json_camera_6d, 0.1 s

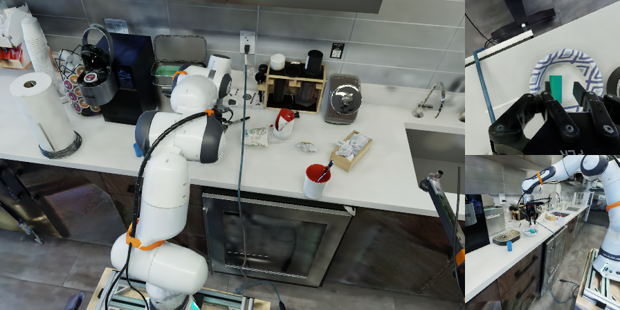R -93 -57 1406, -15 84 52, -84 -39 39, 40. Camera 1112, 0 -66 -75
{"arm": {"position": [-0.093, -0.057, 1.406], "rotation": [-0.526, 0.374, -0.764, -0.837, -0.386, 0.387], "gripper": 0.040}}

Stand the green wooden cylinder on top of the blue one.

{"arm": {"position": [-0.092, -0.056, 1.422], "rotation": [-0.501, 0.300, -0.812, -0.838, -0.402, 0.368], "gripper": 0.040}}
